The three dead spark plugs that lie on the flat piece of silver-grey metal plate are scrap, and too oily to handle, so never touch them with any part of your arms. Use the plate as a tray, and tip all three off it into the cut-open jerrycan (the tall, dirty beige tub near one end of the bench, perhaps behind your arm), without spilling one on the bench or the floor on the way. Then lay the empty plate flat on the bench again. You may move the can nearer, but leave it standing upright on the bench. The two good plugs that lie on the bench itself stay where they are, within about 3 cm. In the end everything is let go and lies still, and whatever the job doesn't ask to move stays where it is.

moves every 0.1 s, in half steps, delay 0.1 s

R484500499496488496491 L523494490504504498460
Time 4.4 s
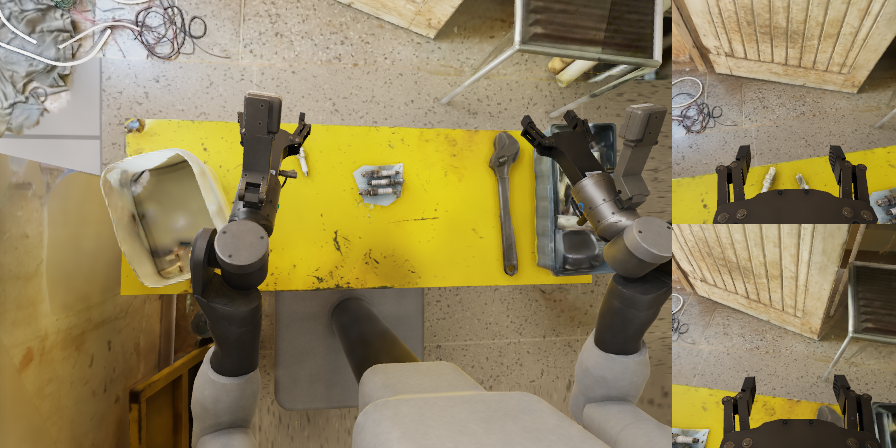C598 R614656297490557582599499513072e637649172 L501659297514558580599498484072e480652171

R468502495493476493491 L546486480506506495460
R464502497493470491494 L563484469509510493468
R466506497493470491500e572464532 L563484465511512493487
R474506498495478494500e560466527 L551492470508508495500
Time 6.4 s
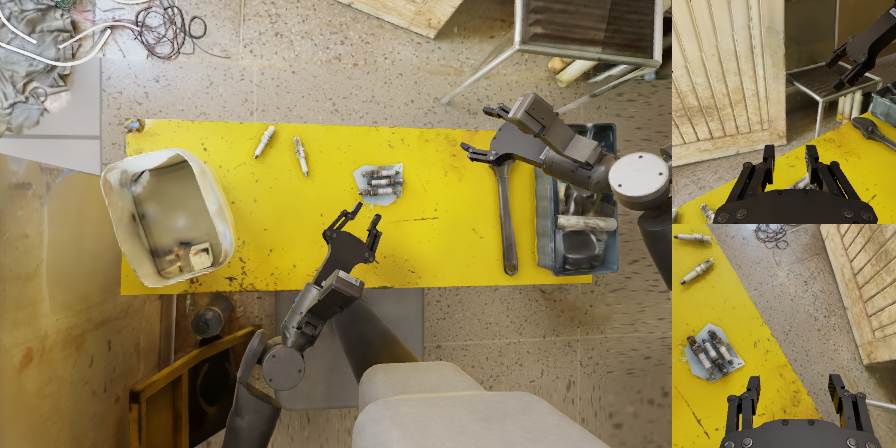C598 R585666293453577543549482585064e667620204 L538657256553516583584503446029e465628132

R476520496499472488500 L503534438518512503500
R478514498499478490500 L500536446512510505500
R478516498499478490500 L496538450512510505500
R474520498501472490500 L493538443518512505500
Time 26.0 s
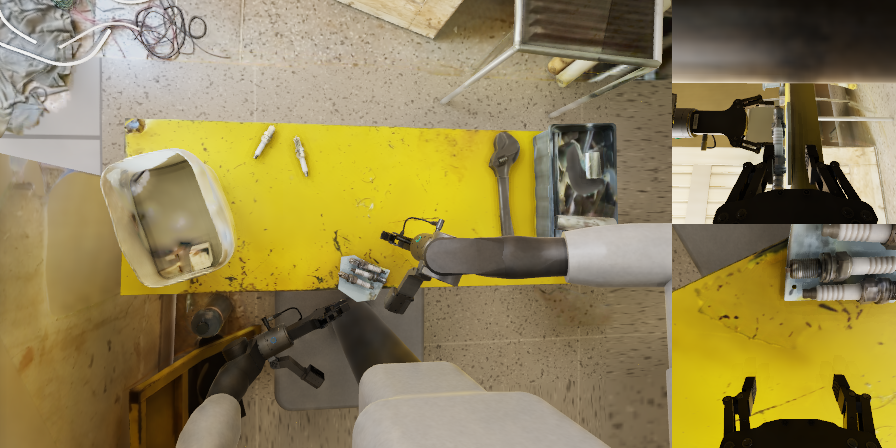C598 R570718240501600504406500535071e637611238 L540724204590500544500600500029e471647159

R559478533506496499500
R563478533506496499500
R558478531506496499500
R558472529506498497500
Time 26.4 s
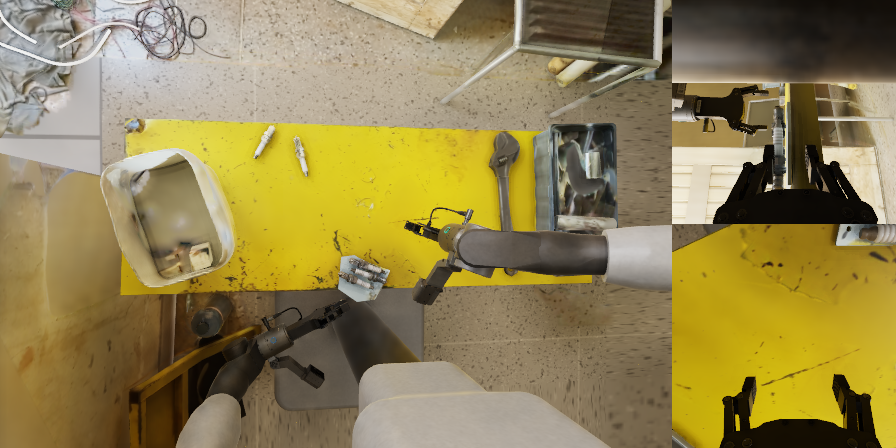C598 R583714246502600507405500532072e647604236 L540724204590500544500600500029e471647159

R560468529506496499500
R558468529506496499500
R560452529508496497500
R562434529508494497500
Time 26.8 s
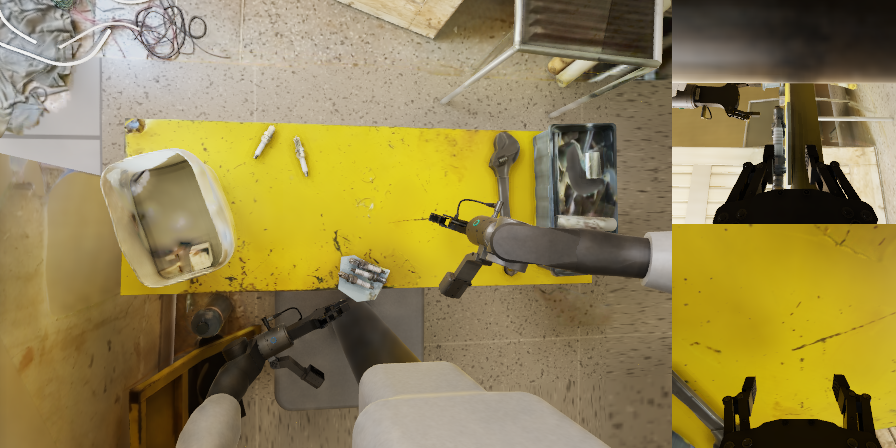C598 R595708251503599511404500530072e656596232 L540724204590500544500600500029e471647159

R546426524508496499500
R527426516508496499500
R509456509506496499500
R501484506
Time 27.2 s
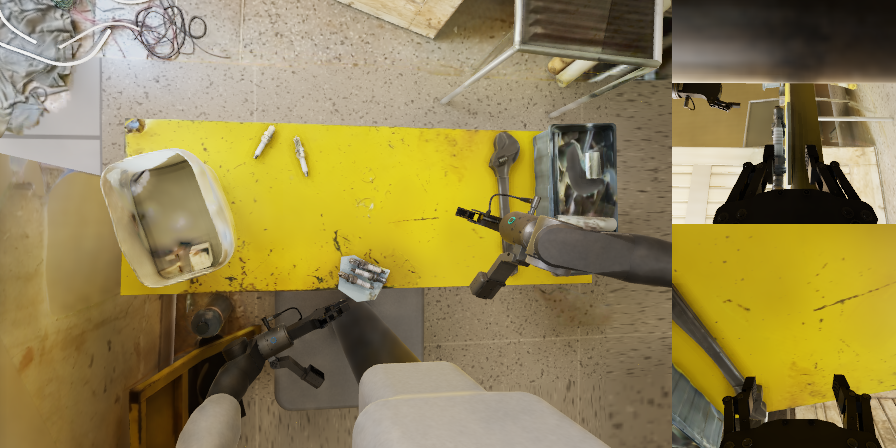C598 R603695254505599516404500526072e664587227 L540724204590500544500600500029e471647159

R500496502
R502498504
R502498504
R502498504
R502498504
hold
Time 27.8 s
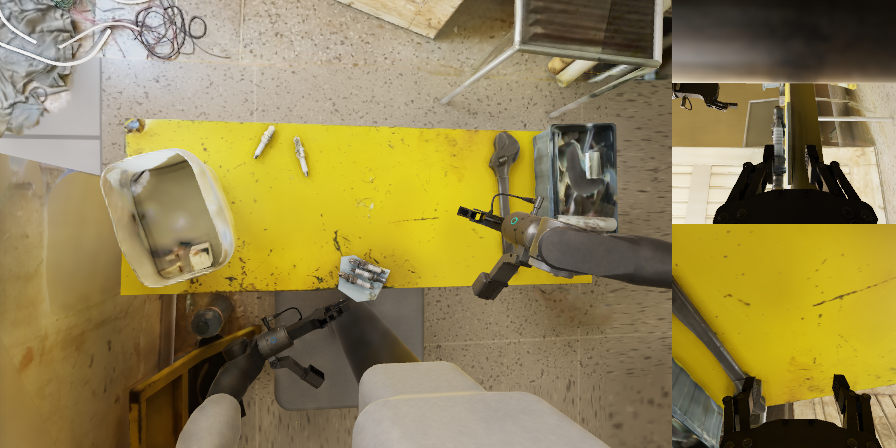C598 R603694254505598517403500526072e665586226 L540724204590500544500600500029e472647159

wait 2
L515500507
L531498513
L537494517500500500492
L535496515500500500492
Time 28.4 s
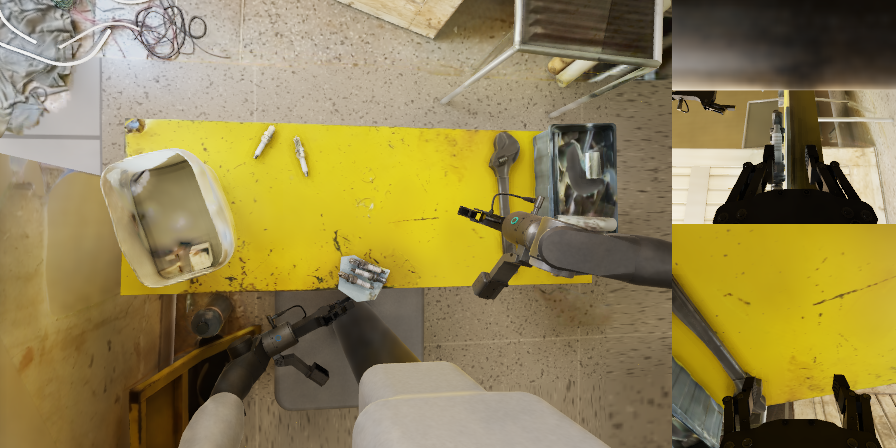C598 R603694254505598517403500526072e665586226 L543724205590501544499600500027e472647159

L527498510500500498490
L523498510500500498494
L513500507500500500492
L510500505500502500495e495500510
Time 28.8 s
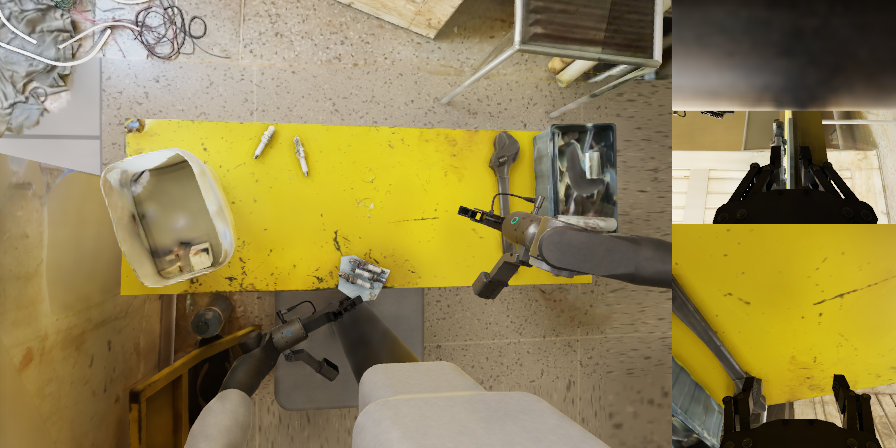C598 R603694254505598517403500526072e665586226 L548724208590500544500600500016e474648159

L506500502500502500485e493500509
L502500500500502500487
hold
hold
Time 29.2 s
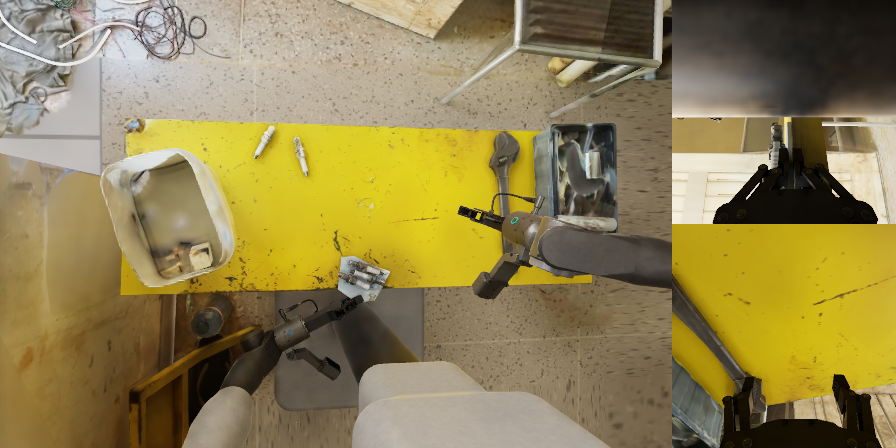C598 R603694254505598517403500526072e665586226 L549724208590500543500600500004e474648160

hold
hold
L498494500
L498490500
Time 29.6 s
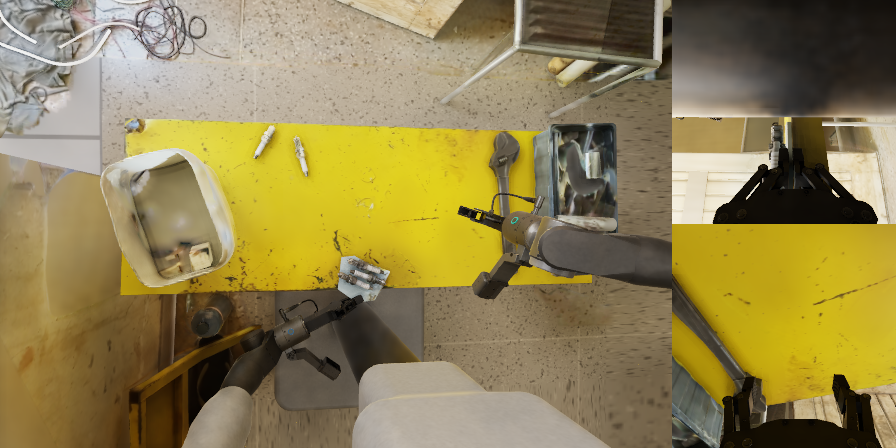C598 R603694254505598517403500526072e665586226 L549724208590500543500600500004e473648160

L500484500
L500478500
L500466500
L500458498
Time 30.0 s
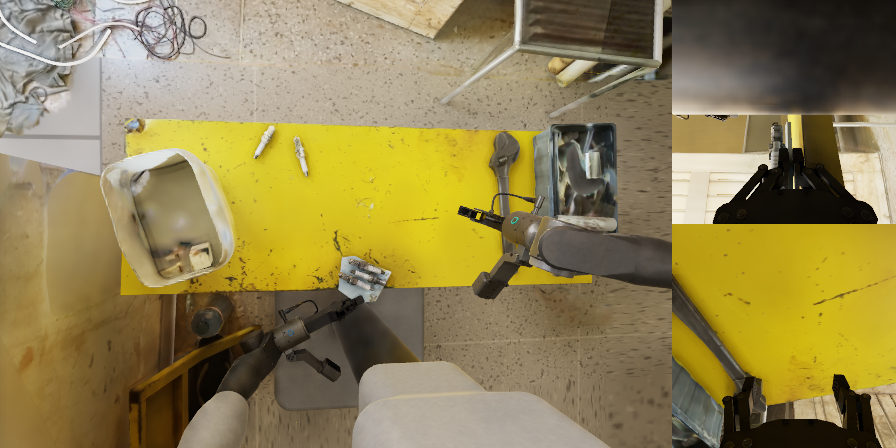C598 R603694254505598517403500526072e665586226 L549720208590500543500600500004e470646158

L500472498
L500490498
hold
hold
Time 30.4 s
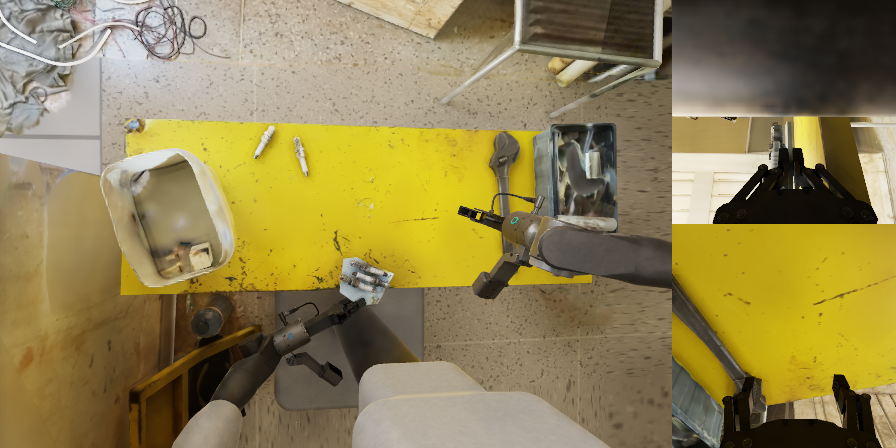C598 R603694254505598517403500526072e665586226 L549716208590500543500600500004e466643155

L490480501
L482462501
L468434499500498500497
L460414499
L456406496502498500497
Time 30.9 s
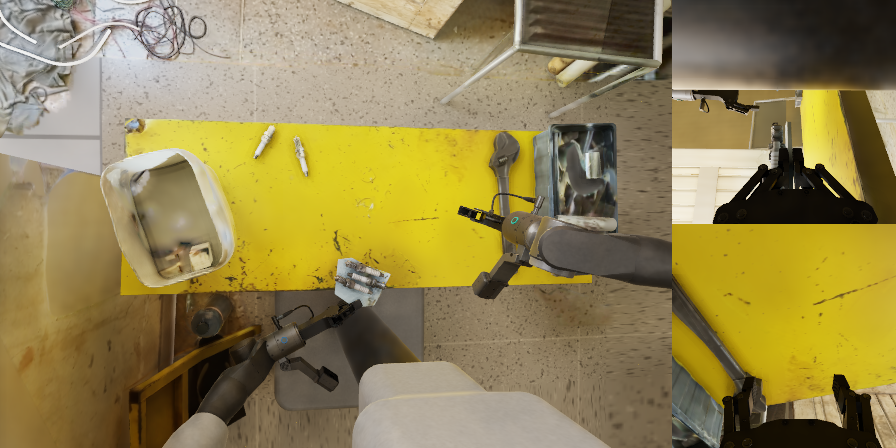C598 R603694254505598517403500526072e665586226 L544707208590501544500600499004e459636151

L456406496502496500497
L456406496500494500497
L456406498500494500497e433412505
L454408500500492500497e437408515
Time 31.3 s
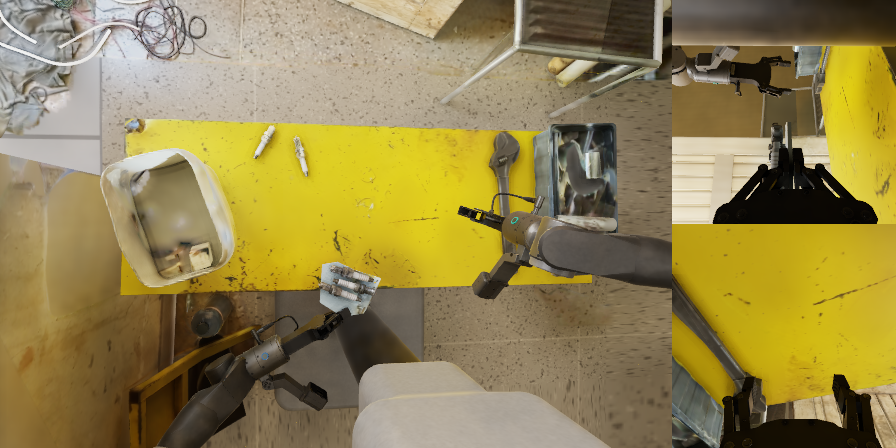C598 R603694254505598517403500526072e665586226 L535688209588500548500600500004e445620147

L454410498500492500497
L452414500500488500497
L450414502500486500497
L443420505498484500497
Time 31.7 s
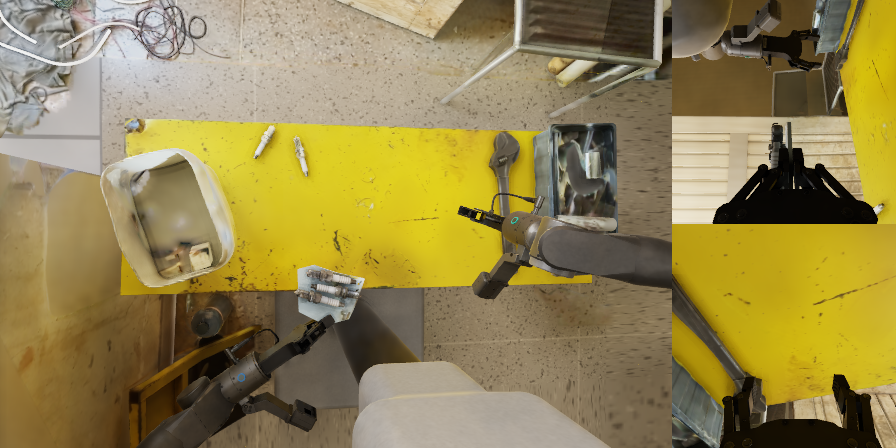C598 R603694254505598517403500526072e665586226 L524669211583500556500600500004e433601154

L441424507498482500497
L435436511498478500497
L433444512496476500497e489450676
L445466506496482502497
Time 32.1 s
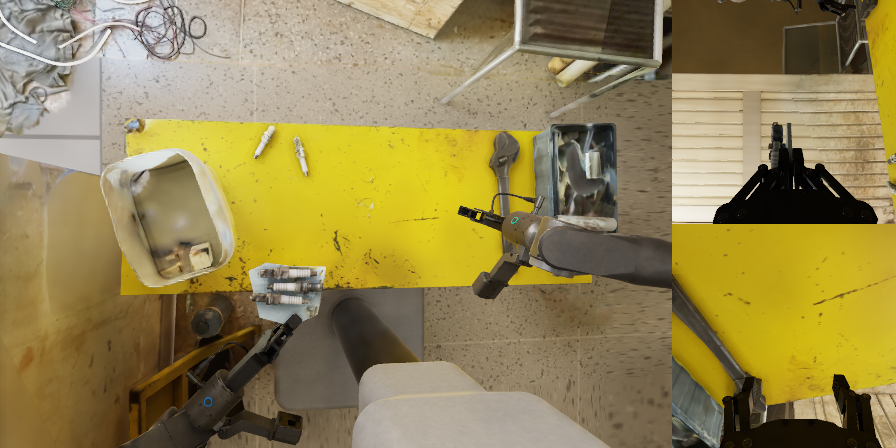C598 R603694254505598517403500526072e665586226 L509654215571500571501600500004e426583176

L424466526500474502497e500442472
L414464539504468502497e501440438
L398464548504462500497e503444414
L381466556504454498497e506446398
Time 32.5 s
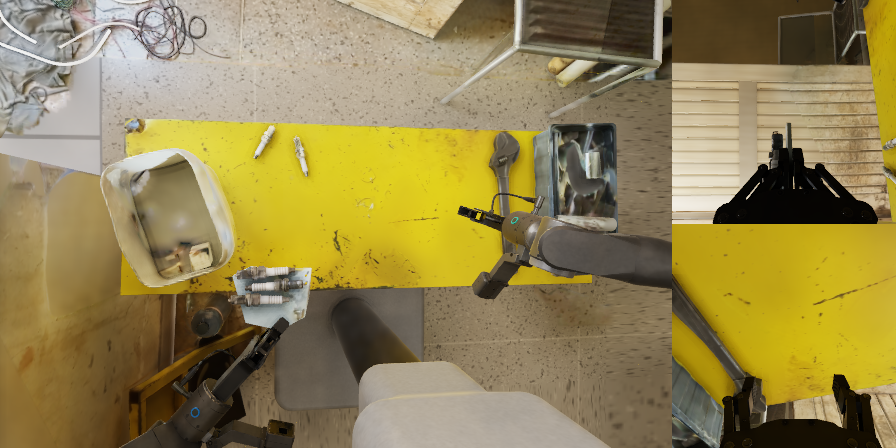C598 R603694254505598517403500526072e665586226 L504652216568502574499600498004e426579182

L372468562504448498497e507452388
L364472565506442497497e510464384
L366478565506442495497e511478387
L375482560507444493497e511492397
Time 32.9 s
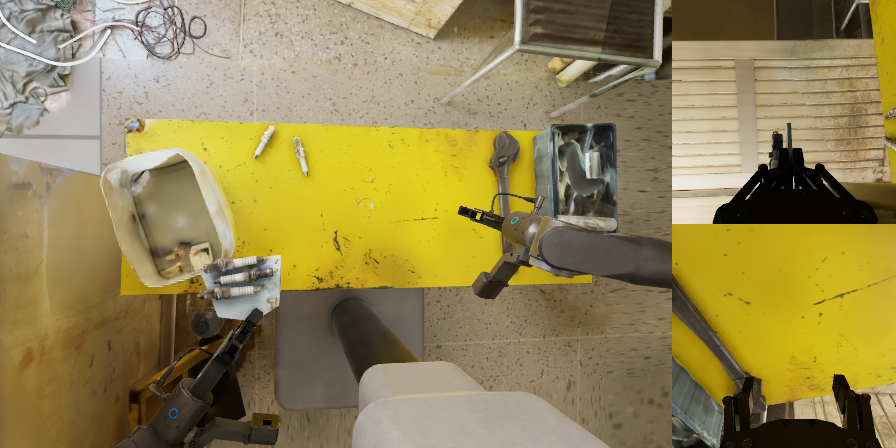C598 R603694254505598517403500526072e665586226 L493650221559505581496600497004e427573176

L393488551507452491497e509502414
L420492540507464493497e507510440
L450496528506478497497e505510468
L475498516504490498497
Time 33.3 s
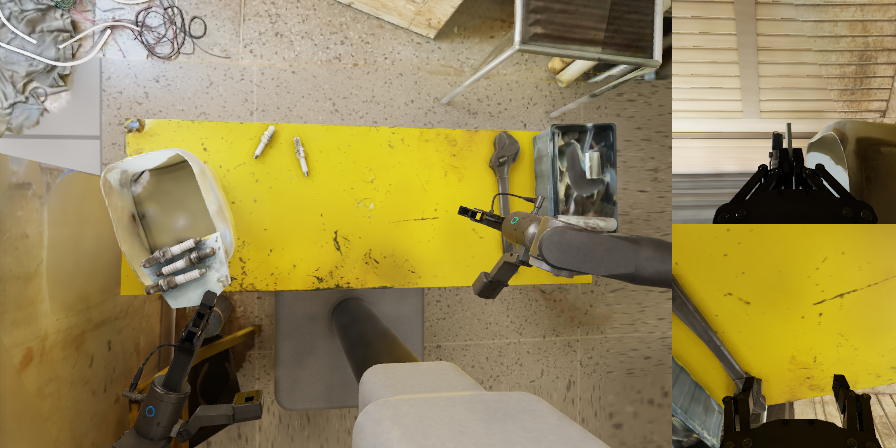C598 R603694254505598517403500526072e665586226 L477649229537501593500600499004e428572164

L483500509
L485502507500496500497
L485502507
L485502507502496502497
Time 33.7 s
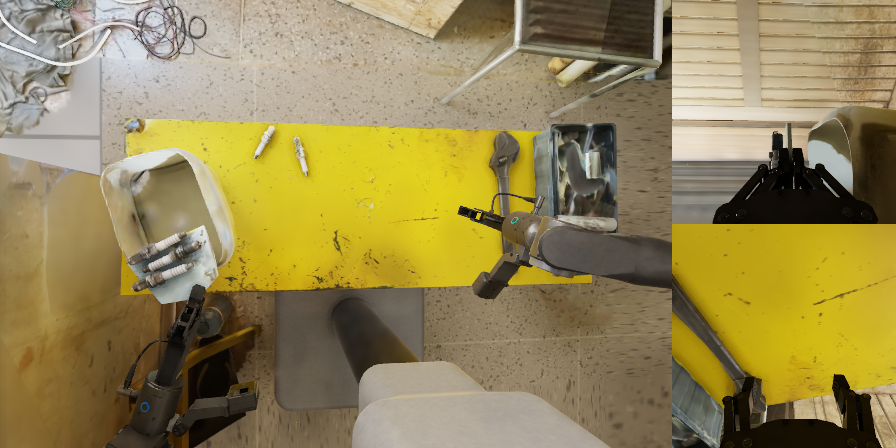C598 R603694254505598517403500526072e665586226 L473649231533501594501600499004e428572163

L485502509502496502497
L492500505
hold
hold
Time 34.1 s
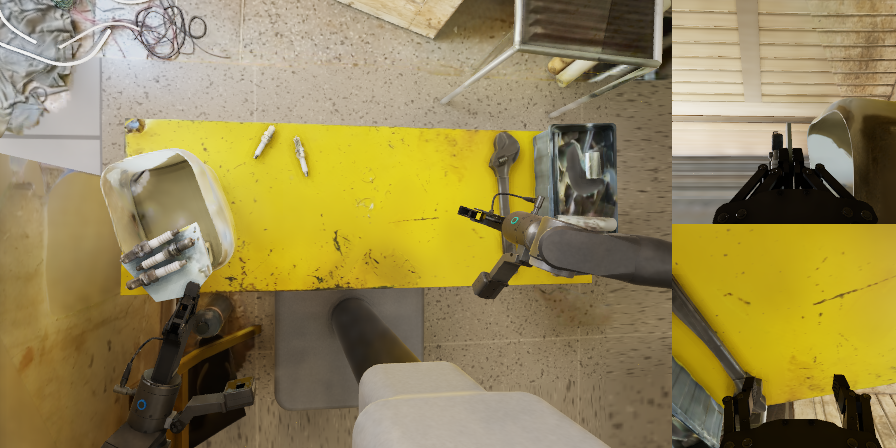C598 R603694254505598517403500526072e665586226 L471650232532500595500600500004e428572162

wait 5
L504500500486500495497
L508498503473502490497
L506490504471502488497
L505490506473500490497e521438488
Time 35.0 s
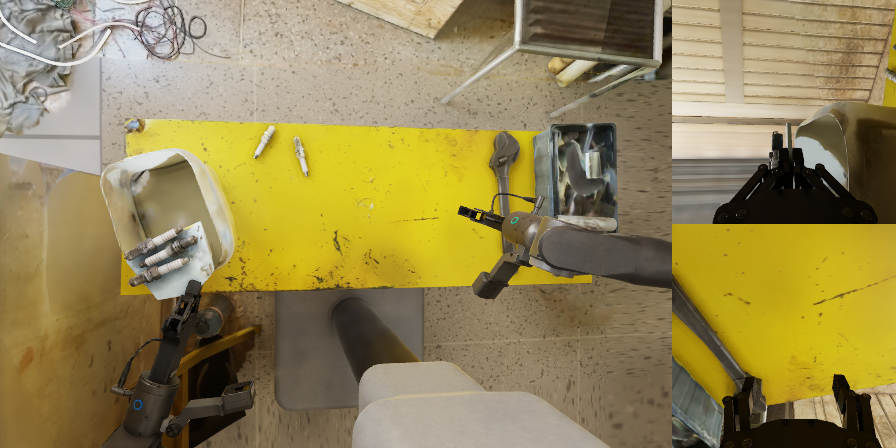C598 R603694254505598517403500526072e665586226 L472650232533511594505599486004e431566157

L503492506471500490497e520438500
L504496504469502487497
L498494506471500490497
L497494508471500490497
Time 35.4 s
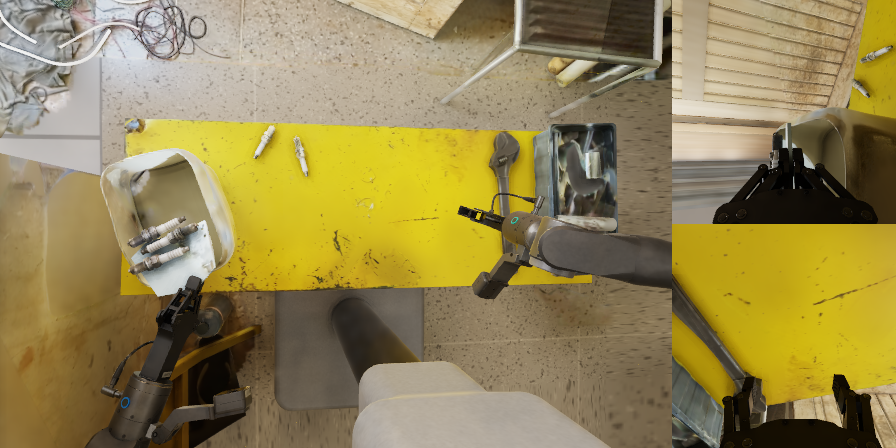C598 R603694254505598517403500526072e665586226 L472650233535529589513593465004e435554155

L500494506484500495497e510462527
hold
L502504496
hold
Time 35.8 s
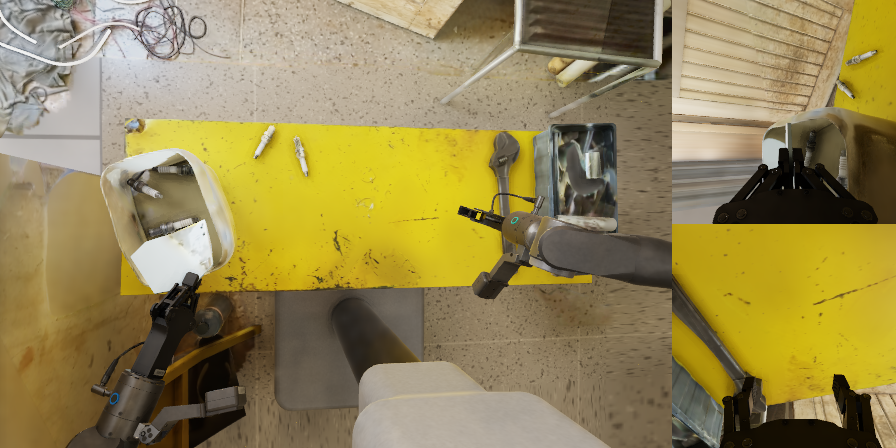C598 R603694254505598517403500526072e665586226 L472649234536536586516589456004e438548157

hold
hold
hold
hold
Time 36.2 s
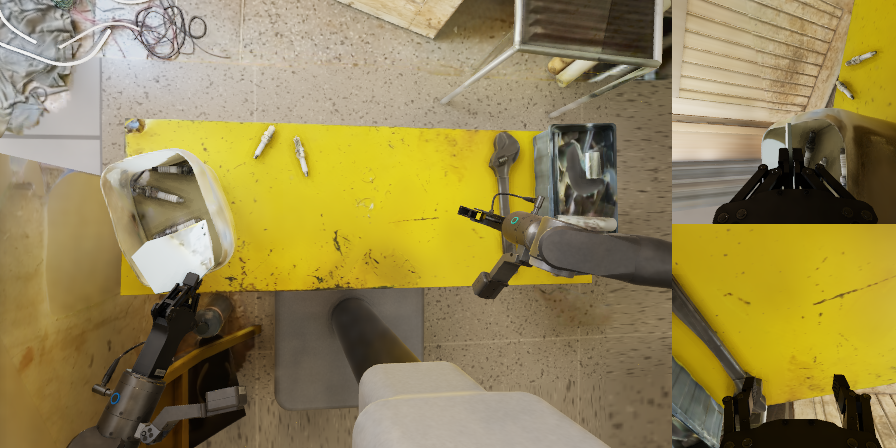C598 R603694254505598517403500526072e665586226 L472649234536536586516589456004e438548157

hold
L529494494506508500497
L559490489514516501497
L553492490512514499497
L551494488512514499497e481520533
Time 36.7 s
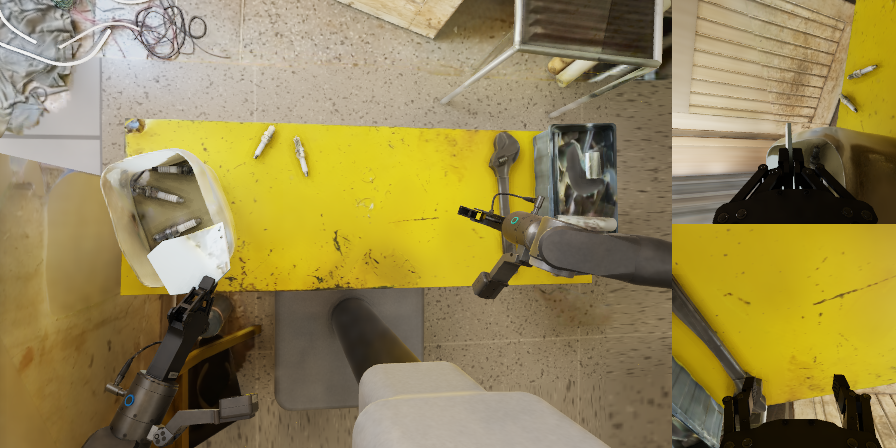C598 R603694254505598517403500526072e665586226 L479648233541531585513591461004e436550159

L563494485516518501497e477526540
L574498482514520499497
L570500482514520499497
L570504480514520499497
